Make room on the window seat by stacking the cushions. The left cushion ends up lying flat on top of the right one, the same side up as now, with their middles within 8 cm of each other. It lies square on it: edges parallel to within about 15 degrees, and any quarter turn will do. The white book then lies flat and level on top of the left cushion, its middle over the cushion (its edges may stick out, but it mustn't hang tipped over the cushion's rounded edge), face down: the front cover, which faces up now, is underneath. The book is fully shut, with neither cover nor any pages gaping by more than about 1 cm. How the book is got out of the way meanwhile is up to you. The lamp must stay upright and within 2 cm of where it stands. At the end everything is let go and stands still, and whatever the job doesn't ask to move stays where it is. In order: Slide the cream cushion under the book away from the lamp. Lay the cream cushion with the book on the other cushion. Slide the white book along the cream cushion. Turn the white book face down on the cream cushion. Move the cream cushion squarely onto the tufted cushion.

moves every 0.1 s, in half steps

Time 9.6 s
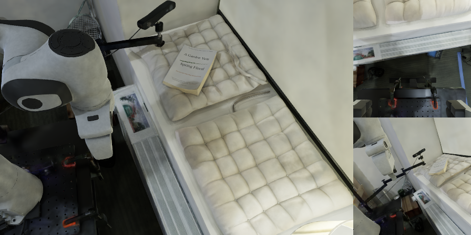C558 R453657334498600497522498403079e342569309

R521500521504506496483
R544500542506512492484
R563500563511520489500
R551504557508516492507
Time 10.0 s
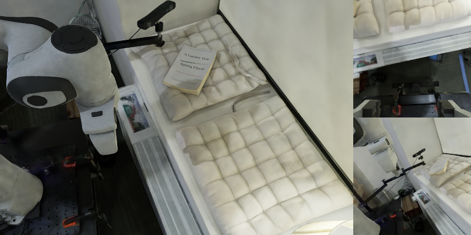C558 R458656338502600500518500402061e345568310

R555508563508518494486
R561508567508520492486
R570506576511522491493
R555506561508516492509
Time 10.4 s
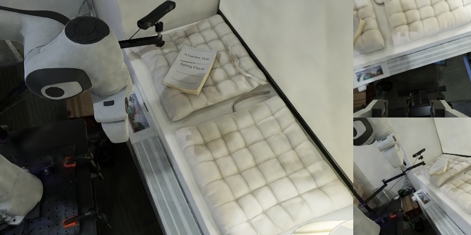C558 R466656346507600504509503400045e353566313

R557506561510516493486
R563506565510520493486
R570506574513522491493
R553506561508518492509
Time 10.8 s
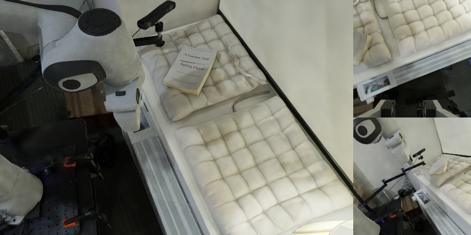C558 R474656354512599508501507400030e361564315

R557508563510518493486
R561508567510520493485
R566506572513520491493
R555506561510516493509
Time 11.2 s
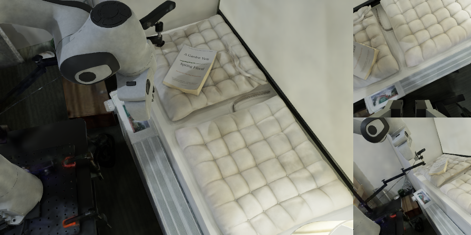C558 R482656362518598510494512401013e369563318

R549508555510516495486
R544506548508514494486
R540506544508514494500
R534504540508512496500
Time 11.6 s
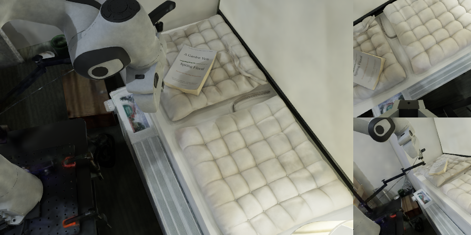C558 R488656368521597513488515402000e375563320

R530506534506510496500
R526504529504510496500
R523504527504508496500
R521504525504508496500
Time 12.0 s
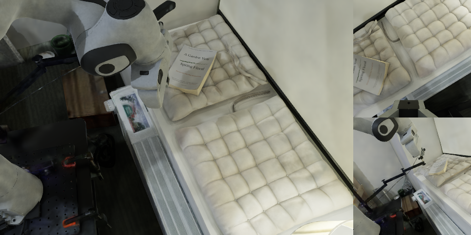C558 R491656371523596514485518403000e378563321

R519504521504506496500
R519506521502506496500
R515506517502506498500
R511506513
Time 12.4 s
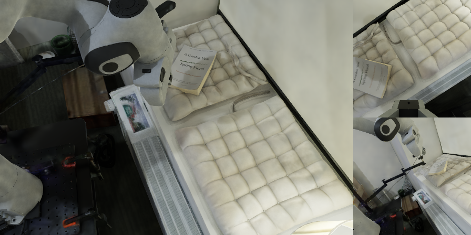C558 R492656373524596515483519403000e380564322

R508506508
R506504506
R506504506
R506504506
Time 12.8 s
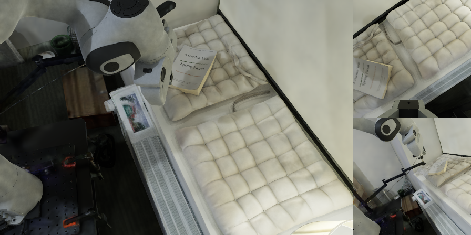C558 R493656374524596515482520404000e381564322

R504504506
R504504502
hold
hold
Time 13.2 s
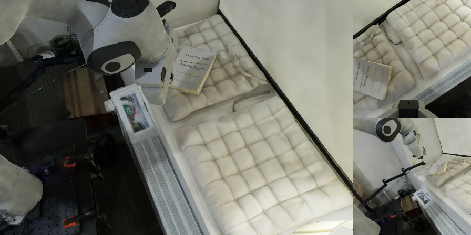C558 R493657374524596515482520404000e382564322

hold
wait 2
R510526505502512506500
R521552513503526512500
R523556515503526514500
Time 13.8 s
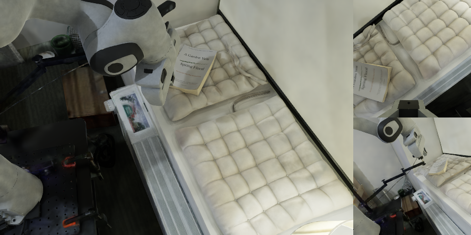C558 R494660375523596514475520405000e385564323

R533572522503530516500
R539578524505536518500
R533566520505530516500
R537570522505532518500
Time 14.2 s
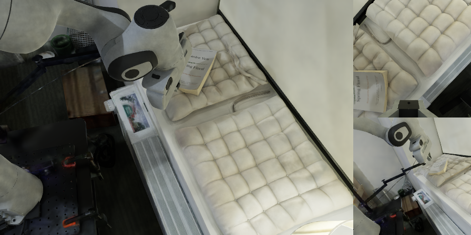C558 R498671377517598513458519411000e395567326

R539574524505536518500
R533562522505530516500
R535570524505532518500
R537576524505536520500
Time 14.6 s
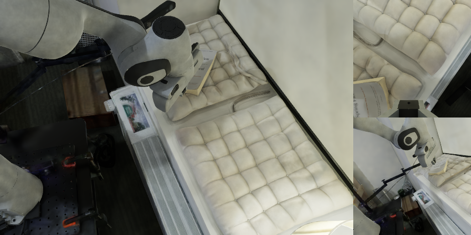C558 R502680380511599513442517420000e406571328

R531562522503532518500
R533568524505534520500
R535574524505536522500
R527562521505530520500
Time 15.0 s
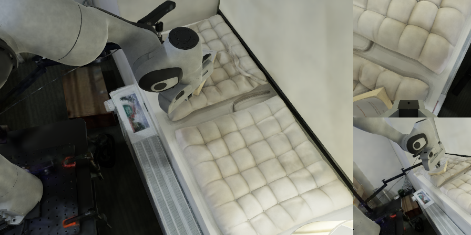C558 R507691383506599514428514432000e416577331

R529570524505532522500
R529574528505536524500
R525560525505532522500
R525568527505534524500
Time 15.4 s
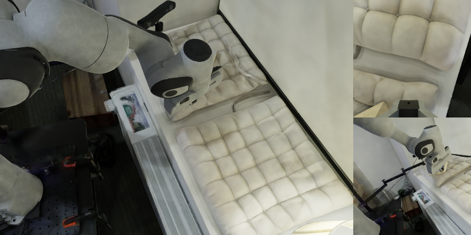C558 R511701385500599516417509445000e425584333

R525576527505536526500
R521562523503530522500
R519572523503520516500
R515578521501512512500
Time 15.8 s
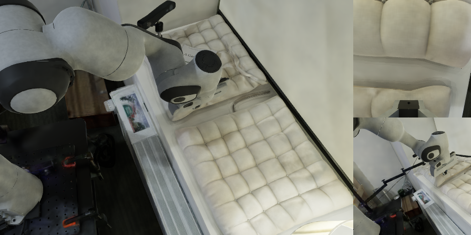C558 R514711387495598519409503458000e432591336

R509564519501508510500
R507572516500504506500
R505580514
R505568512
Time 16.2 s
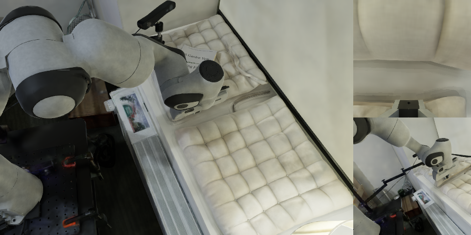C558 R515722388492598519409500460000e437598338

R497558520
R488546529
R476526537
R466514540
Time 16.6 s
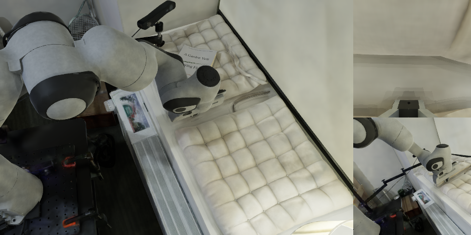C558 R513729391492598518409500459000e439602340

R458504536
R446502537
R434502543
R421502546
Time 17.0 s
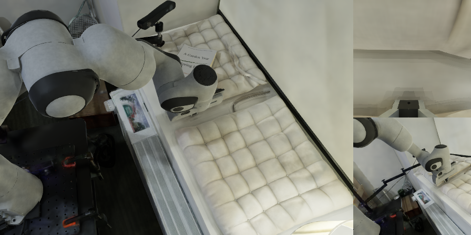C558 R512729392494598519408502460000e438602341

R411502547
R406502543
R404500537
R406498531
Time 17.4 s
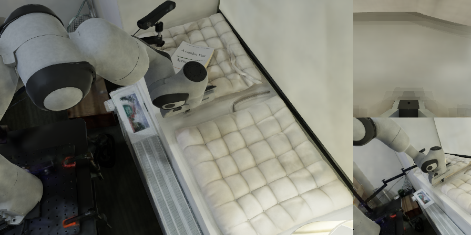C558 R505730396494598518408502460000e436600343

R407496525
R409492521
R409490519
R401490523502498506500
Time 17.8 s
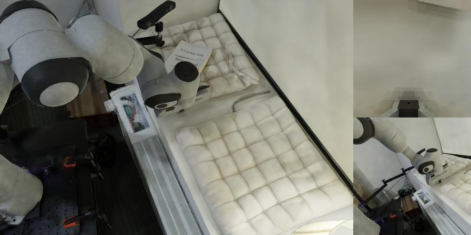C558 R500730396495598519408503461000e434598344

R395490525502498508500
R388490526502496508500
R384488528500496508500
R380488530500494508500
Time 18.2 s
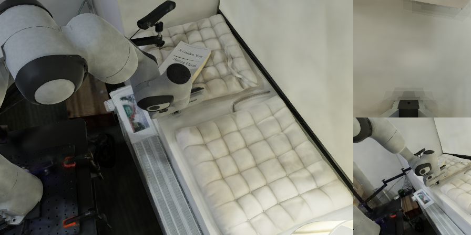C558 R495731395496598519407503463000e433596343

R376488532500494508500
R372486533502494508500
R368486537501494510500
R364486539501492510500
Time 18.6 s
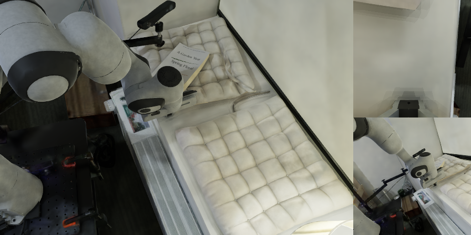C558 R489731392497598518407503464000e431593343

R364484541501490510500
R362484543502490508500
R359484545504488508500
R357484547503488510500
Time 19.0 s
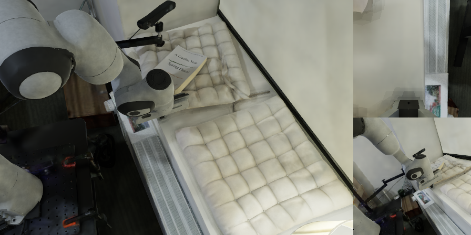C558 R482731389498598518406504466000e428591342

R357484549503486510500
R357484551503484510500
R357484553503482510500
R371484557503482510500
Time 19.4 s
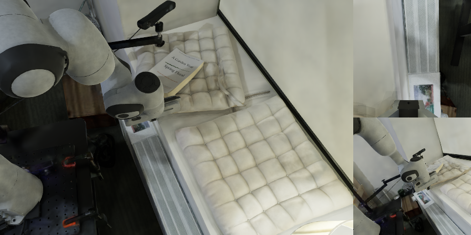C558 R475731387498598518405504468000e426588341

R371484559503482510500
R382486564503480510500
R392486566503480510500
R417474546503480510500
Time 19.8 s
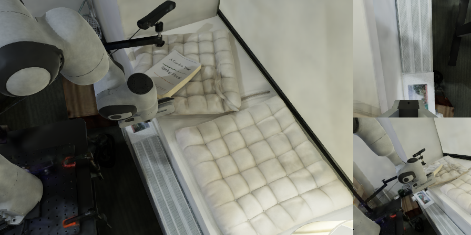C558 R470731385498598518405503468000e425587340

R437464523503482510500
R441460517503482510500
R454446496503488512514
R469432476503492514510
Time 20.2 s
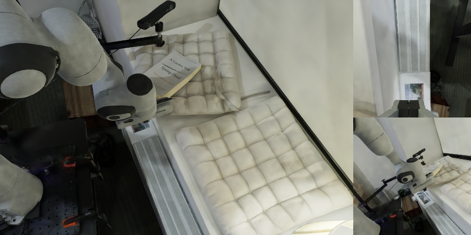C558 R468729384494598518406501465006e424585338

R473422475503506524540
R481416477504518530535
R479420473502528536540
R477426477502534540536
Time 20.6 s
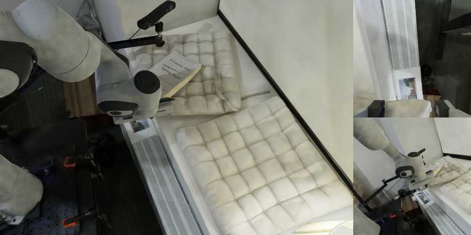C558 R467720381483596520404489473060e418579333

R477436481504536542526
R477444485506538542509
R479450485506538542500
R479452485508538542500
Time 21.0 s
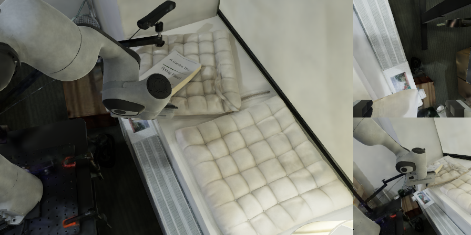C558 R465713378469591526405470491078e415576330

R481458487510538543500
R483462489510540543500
R483466489512540543500
R484468491512540543500
